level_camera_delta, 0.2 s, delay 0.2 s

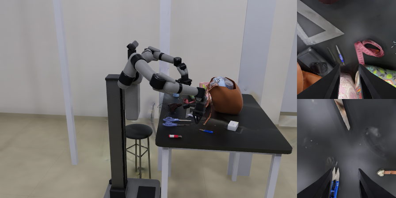R 330 746 1607, -7 100 4, 42 0 91, 36. L 303 657 2018, 15 99 8, -50 0 87, 26. Base. Camera 796, 0 34 94, 100 0 0

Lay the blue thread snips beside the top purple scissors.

R535500466502511503501 L500500500500500500499 B500500500
